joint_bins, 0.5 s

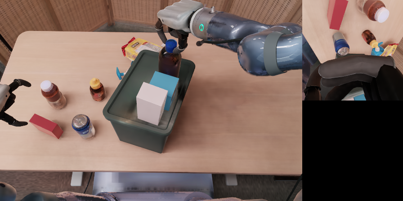R joints 127 -31 -24 -119 -15 20 -7, 409 -43 415, -18 21 -96, 74 68 1, 28, tips -25 95 110, -45 123 133, -46 75 91, -54 66 71, -70 67 55. L joints -7 -52 2 -105 90 81 -1, 304 376 266, 32 -46 -83, 94 1 35, 100, tips -2 66 138, 8 157 138, 18 75 88, 38 80 89, 57 85 83. Camera -1 -4 860, 48 1 -87, 3 -100 0

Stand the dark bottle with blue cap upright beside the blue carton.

125 123 128 125 128 136 128 0 128 128 128 128 128 128 128 128 128 128 128 128 128 128 128 128 128 128 128 128 128 128 255 128 128 128 128 128 128 128 128 128 128 128 128 128 128 128
